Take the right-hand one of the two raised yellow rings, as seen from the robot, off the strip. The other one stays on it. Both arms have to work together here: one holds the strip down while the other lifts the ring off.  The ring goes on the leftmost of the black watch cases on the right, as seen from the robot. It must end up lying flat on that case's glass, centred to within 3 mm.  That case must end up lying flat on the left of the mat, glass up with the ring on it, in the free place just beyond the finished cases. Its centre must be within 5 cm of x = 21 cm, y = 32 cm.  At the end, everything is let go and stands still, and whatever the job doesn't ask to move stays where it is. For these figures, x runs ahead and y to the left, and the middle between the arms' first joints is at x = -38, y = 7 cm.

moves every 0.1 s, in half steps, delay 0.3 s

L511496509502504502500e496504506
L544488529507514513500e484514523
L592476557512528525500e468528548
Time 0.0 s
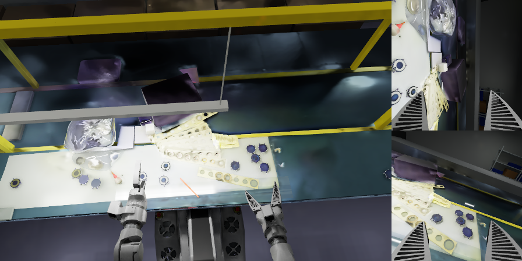C561 R566780337494539592593468520119e552741174 L438761347496536593498407536119e451769192

L639470574517540537500e454538575
L681470579522550550500e443540596
L714488568524558562500e434534613
L731518547525564572500e429526625
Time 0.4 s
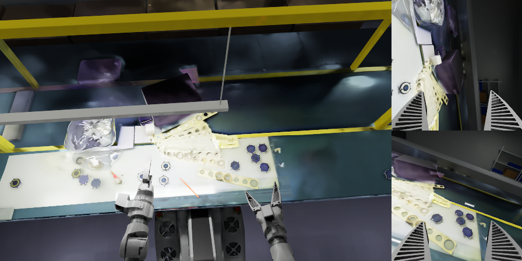C561 R566780337494539592593468520119e552741174 L451758355505530595514405529119e447772199

L727558523522568580500e426512633
L698606500518566588500e428498635
L647644489516560589500e431486627
L583670486512552587500e436474614
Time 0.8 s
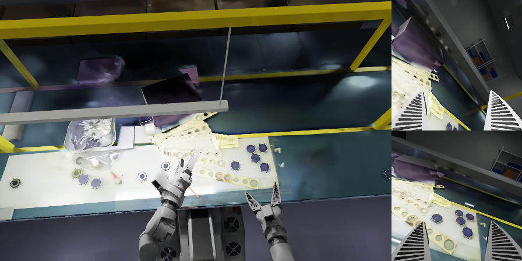C561 R566780337494539592593468520119e552741174 L502761366537525589566425493119e433777223

L523678490508542583500e443468598
L478660498505532573500e454468581
L458622505502522556500e465472562
L463572507500512534500e479480539
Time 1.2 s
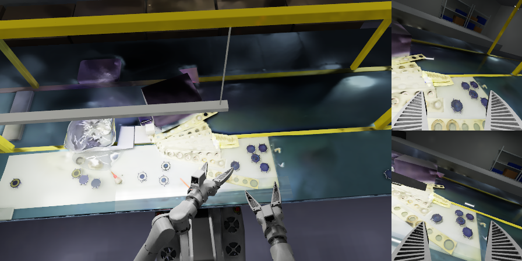C561 R566780337494539592593468520119e552741174 L524789363549543576587470461119e423775243

L480526505501504514500e491492515
L494506504
L500502500
hold
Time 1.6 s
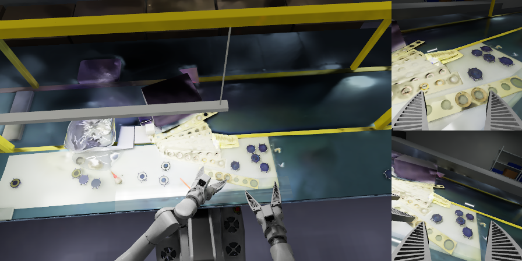C561 R566780337494539592593468520119e552741174 L518811363542557570586500449119e416771254

hold
hold
L500504500500500500460
L500508500500500500460
L500510500500500500460
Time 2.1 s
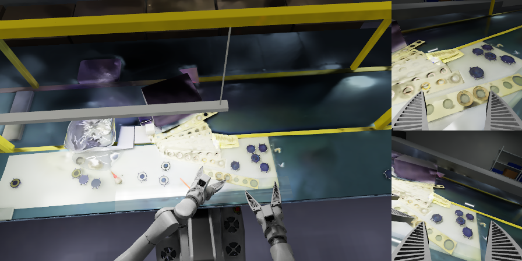C561 R566780337494539592593468520119e552741174 L518811363542557570586500449119e416770255

L500510500500500500460
L500510500498500500460
L498510500498500500460
L500508500500500498474
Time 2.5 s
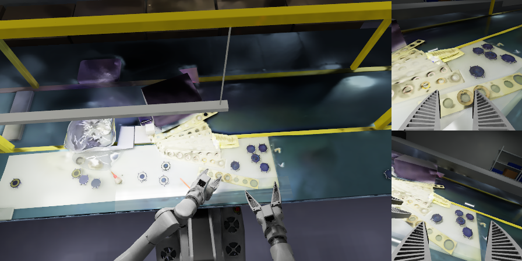C561 R566780337494539592593468520119e552741174 L518812363542557570586501449054e416770255

L500508500500498498495
L500512498
L500510498
L500510500
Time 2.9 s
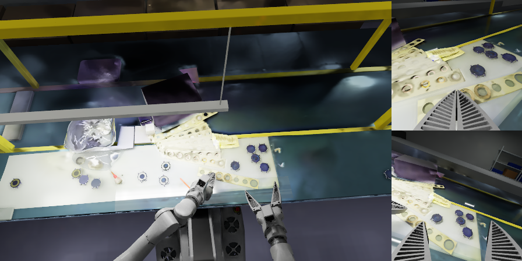C561 R566780337494539592593468520119e552741174 L518814364542557570586500449000e416770254

L500512500
L500512500
L500508498
L500510498
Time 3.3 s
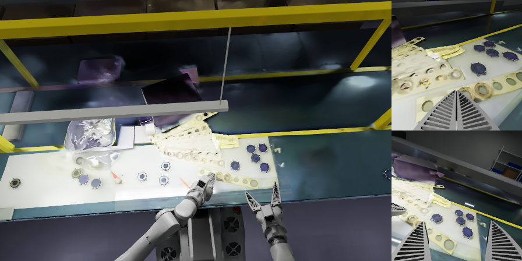C561 R566780337494539592593468520119e552741174 L518816364542557571586500449000e416770254

L500510498
L498512500
L500512500
L500512498
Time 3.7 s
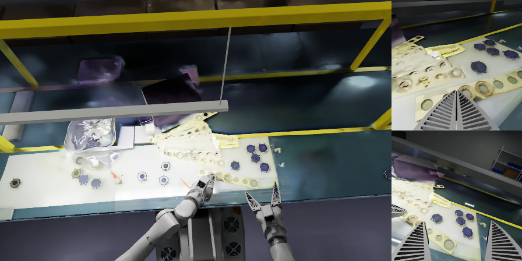C561 R566780337494539592593468520119e552741174 L518818364542557571586500449000e415770254

L500510498
L500508498
L500506498
L500506498
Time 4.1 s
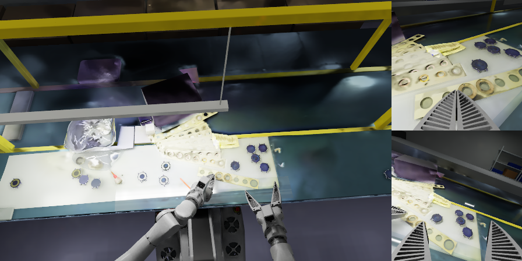C561 R566780337494539592593468520119e552741174 L517819364542557571586500449000e415770253

L500506498
L500506498
L500506500
L500506500
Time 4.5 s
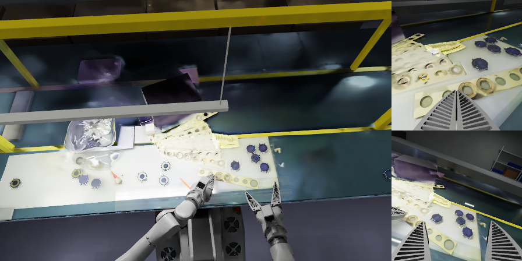C561 R566780337494539592593468520119e552741174 L517820364542557571586500449000e415770253

L500506498
L502506498
L502506498
L500508498
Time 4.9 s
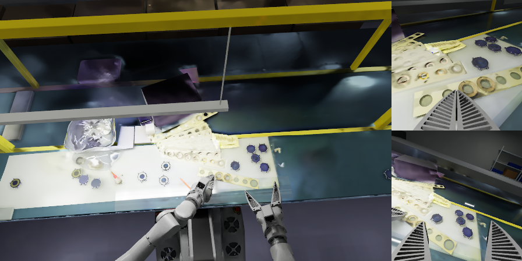C561 R566780337494539592593468520119e552741174 L517821364542557571586500449000e415770253

L500500500
hold
hold
hold
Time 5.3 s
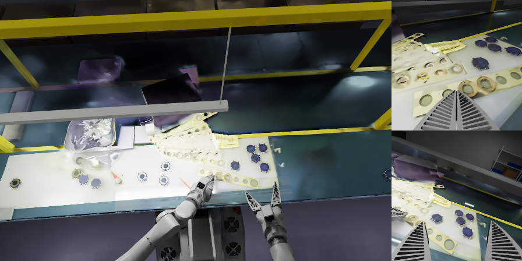C561 R566780337494539592593468520119e552741174 L517821364542557571586500449000e415770253

hold
hold
hold
R496504504498492498500
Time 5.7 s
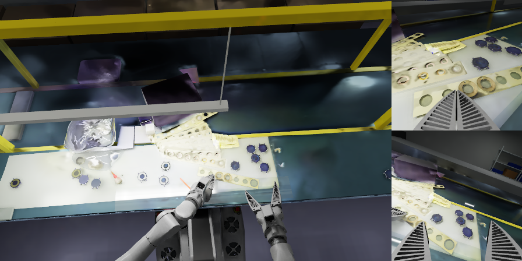C561 R566780337494539592593468520119e553741175 L517821364542557571586500449000e415770253

R489510509494484496500
R483516515490476495460
R478516520490470493460
R476514524490468493460
R474518524490466493470
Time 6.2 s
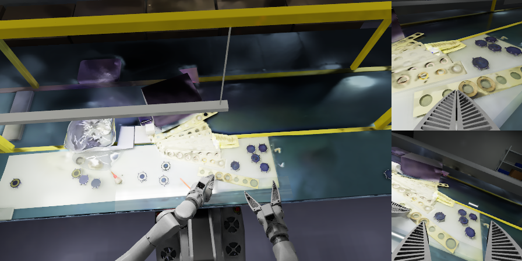C561 R564783338486543589589467531098e558747179 L517821364542557571586500449000e415770253

R476516526490466493481
R478518526489466491500
R478516526491466491500
R478514526491466491500
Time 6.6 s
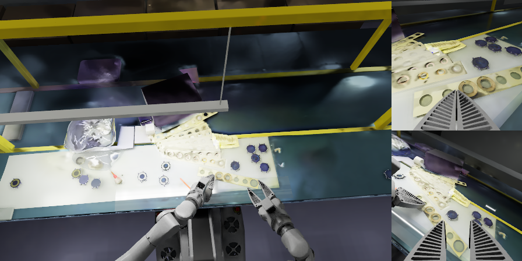C561 R559787341467551579577466554044e574760192 L517821364542557571586500449000e415770253

R480516525491466491500
R482516525491466491500
R482514527491464489500
R480512527491464489500e595474603
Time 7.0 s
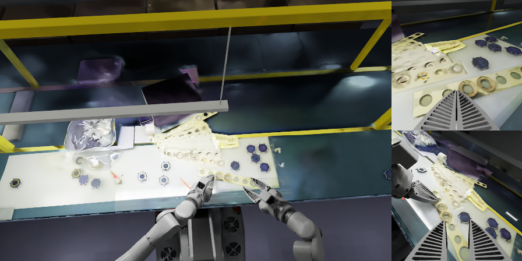C561 R554791344454559567562468571044e589767207 L517821364542557571586500449000e415770253

R478514526491464491500e593460601
R484518525491464489500
R484516525491464489500
R484512529491466491500e556444608
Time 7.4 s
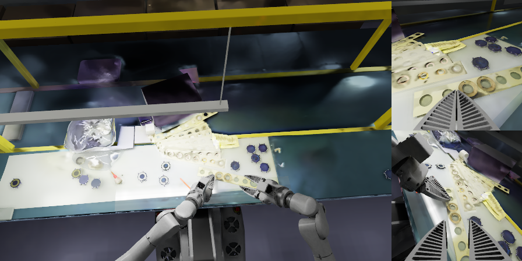C561 R550795348443566548541472587044e605765227 L517821364542557571586500449000e415770253

R486508531493466491500e554434610
R493508536493466487500
R491504537493466489500
R491494545497468492500
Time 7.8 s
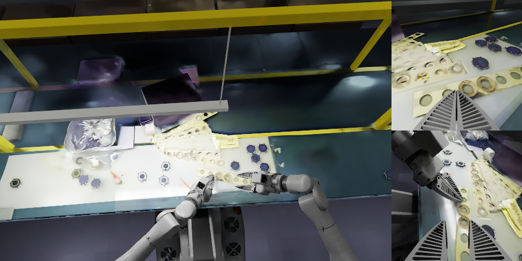C561 R544802350436574523512480597044e616756250 L517821364542557571586500449000e415770253

R487492547497468492500e484466615
R481492545496466494500e491438620
R490482557498468494500
R491480562499468492500
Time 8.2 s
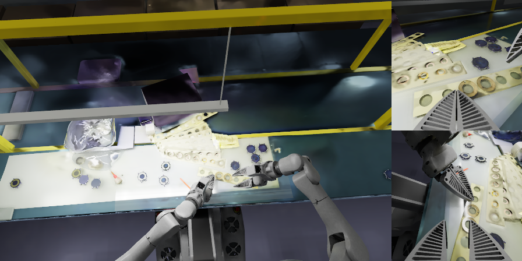C561 R541808352438579502489489599044e617750269 L517821364542557571586500449000e415770253

R485484561500468494500e463414620
R486488557502472496500e452422607
R486486557504476496500e447434592
R486484551506486498500
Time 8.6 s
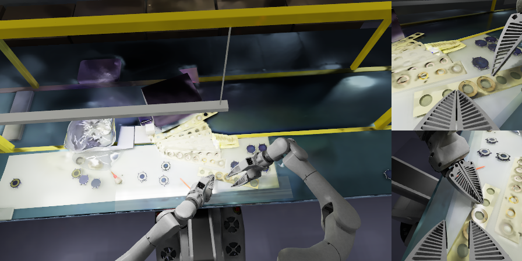C561 R537814354445581479465500594044e612738291 L517821364542557571586500449000e415770253

R488490533506494500500
R496508506
R500512500e497486508
R500514498e499484508
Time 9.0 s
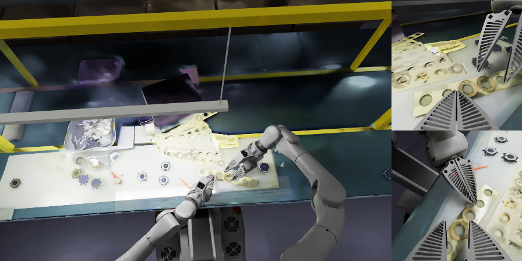C561 R535814361449582474455500589044e606730304 L517821364542557571586500449000e415770253

R495498514
R495502508
R498510502
R498508500
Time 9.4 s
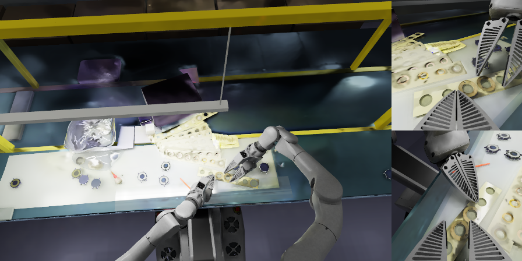C561 R535817361449582474454500589044e605729305 L517821364542557571586500449000e415770253

R500508496e497486508
R500506496e499486508
R497488512
R495492508
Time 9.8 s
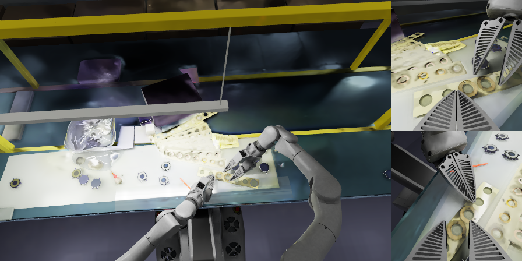C561 R536820360450582473454502589044e604729305 L517821364542557571586500449000e415770253

R496494504
hold
hold
R500504500
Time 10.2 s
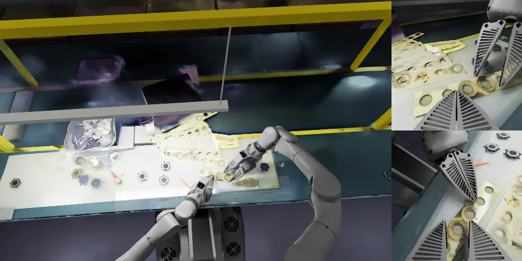C561 R535818361449582474454500589044e604727306 L517821364542557571586500449000e415770253

R500510500500498500500
R500510500
R500514496
R502516494e493492508
R502514494e493488510
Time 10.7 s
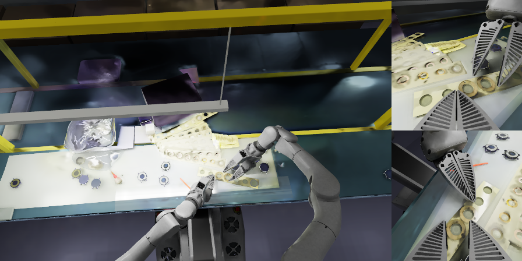C561 R535818362449582474454499589044e604727306 L517821364542557571586500449000e415770253

R500500500500500500500
R500500500
hold
hold
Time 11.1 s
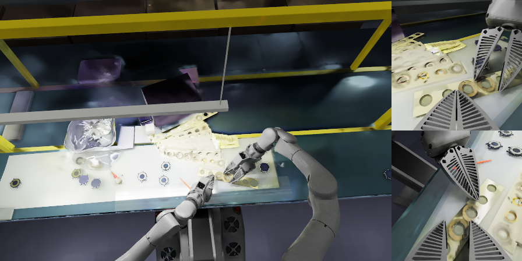C561 R535821361449582473454501589044e603727307 L517821364542557571586500449000e415770253

hold
hold
R502500500
R502500502 L500502500
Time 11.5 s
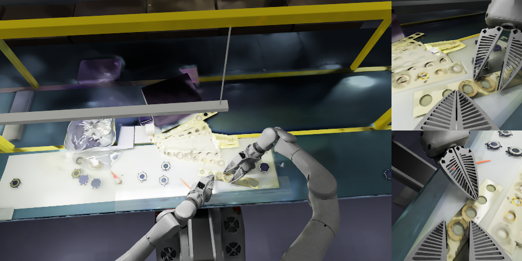C561 R535821361449582473454501589044e603727307 L517821364542557571586500449000e415770253

R502504502
R500506500
R500504498e504488500
R500504498e506488500
hold
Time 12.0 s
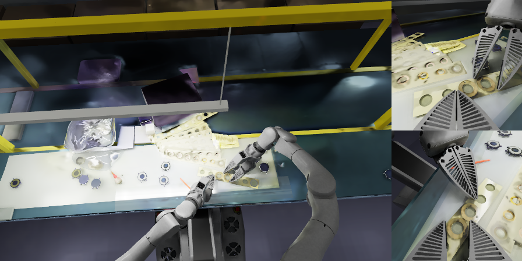C561 R535821362449582473454501589044e602727308 L517821364542557570586500449000e415770253

hold
hold
hold
R502498500
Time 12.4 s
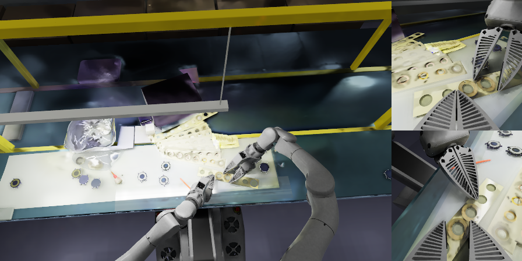C561 R535821361449582472454501589044e602726308 L517821364542557570586500449000e415770253

R502496500
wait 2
R504504502
R504506502
R502506502e504488502
R500504500e504488500
hold
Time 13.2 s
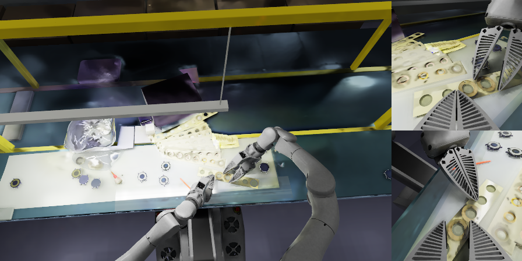C561 R535821361449582473454501589044e602725308 L517821364542557570586500449000e415770253

hold
hold
hold
hold
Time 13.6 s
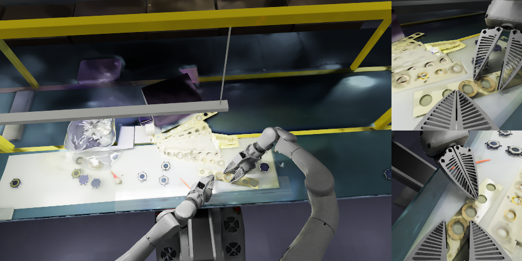C561 R535821361449582473454501589045e602724309 L517821364542557570586500449000e415770253

R500498500
R500496500
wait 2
R500500502
R500502502
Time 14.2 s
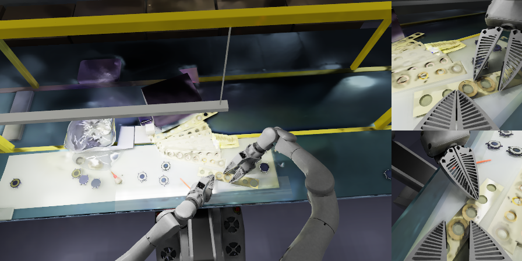C561 R535821361449582472453501588045e602724309 L517821364542557570586500449000e415770253

Re504490502
Re504488502
hold
hold
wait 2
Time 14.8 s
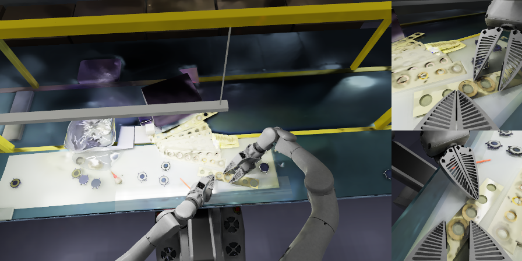C561 R535821361450582472454501589045e602723309 L517821364542557570586500449000e415770253

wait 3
R500498500
R500496500
hold
hold
R500500498
R500502498
Re504490500
Re504490500
hold
hold
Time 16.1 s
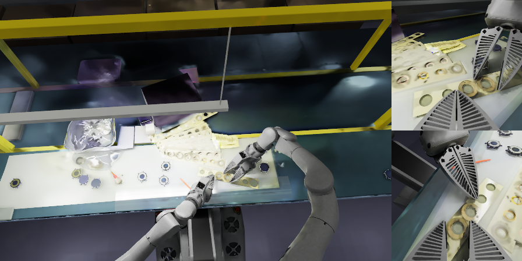C561 R535821361449582473454501589045e602722309 L517821364542557570586500449000e415770253

hold
R500502500
hold
hold
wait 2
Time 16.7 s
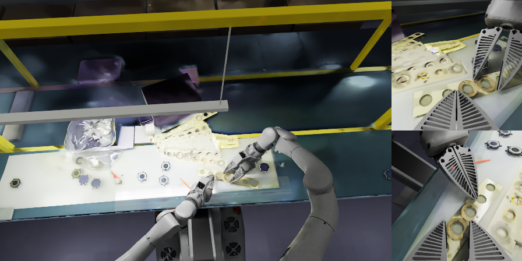C561 R535821362449582473454501589045e602722310 L517821364542557570586500449000e415770253

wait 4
R500504498502500500495
R500506498502500500495
R500504498500500500492
R502504500500500500495
R502504500500500500494
R502504500e500488504
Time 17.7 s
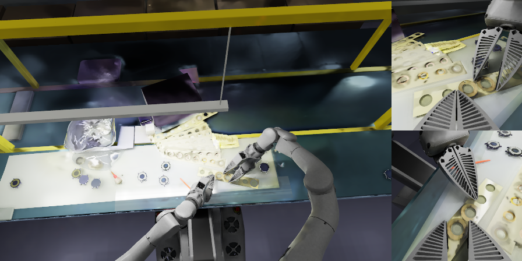C561 R535821361449582473453500589038e602721310 L517821364542557570586500449000e415770253

R502504500500502498494e500486504
R502502502500500498495
R502504500
R504504500
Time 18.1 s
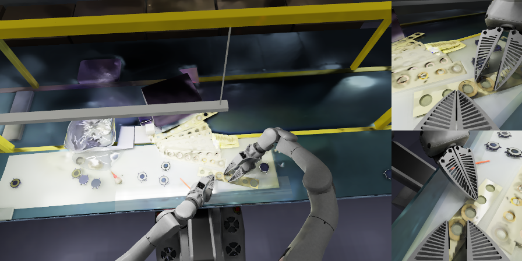C561 R535821361449582473453500588033e602721310 L517821364542557570586500449000e415770253

R502500500500502498506
R502498500e502484504
R504488500
R502478502
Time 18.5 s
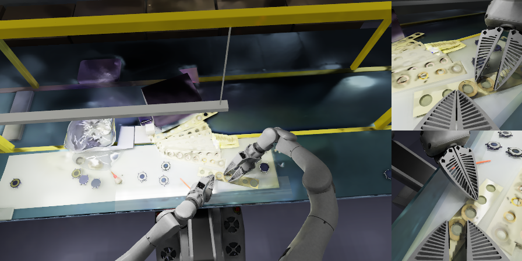C561 R535821361449582473454500589033e602720310 L517821364542557570586500449000e415770253

R502482504
R502492506
R502496504
R502496502
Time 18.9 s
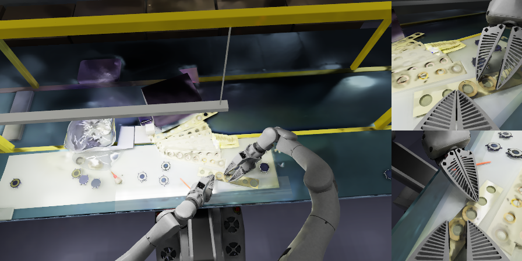C561 R535820361449582473453500588033e603717310 L517821364542557570586500449000e415770253

R502498504
R502498504
R500498504
hold
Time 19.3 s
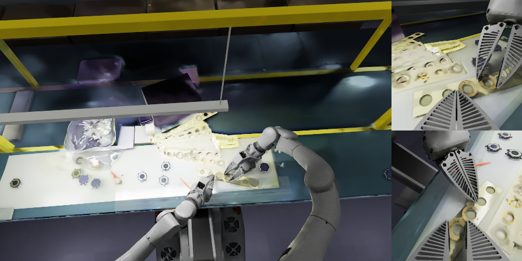C561 R535819361449582473453500589033e603717310 L517821364542557570586500449000e415770253

hold
hold
R513486515
R528472530500504500500
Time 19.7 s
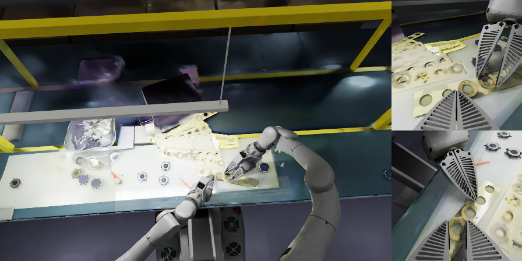C561 R536819361449582473454500589033e603717310 L517821364542557570586500449000e415770253

R529476536502518502500
R526486532502530502500
R526492528500538500500
R520496524500540500500
R518498521500540502500
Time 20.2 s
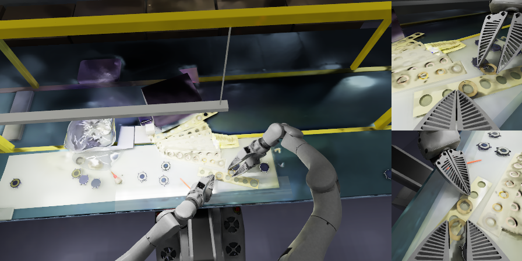C561 R541815367447582479464500593033e606715308 L517821364542557570586500449000e415770253

R518496521502540502500
R520498522502538500500
R519496519500534500500
R513498513500524500500
